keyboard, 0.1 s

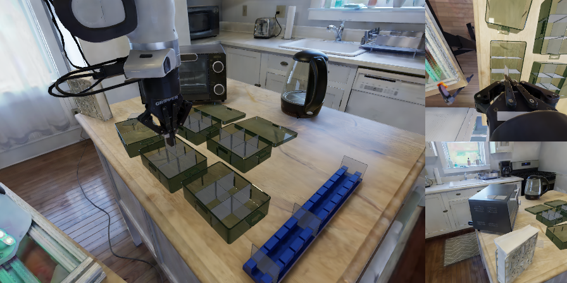R -108 276 440, 0 100 -1, 74 0 67, 2. Camera 384, -2 54 84, 100 4 0

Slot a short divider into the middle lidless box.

> a2 f1 w2 x1
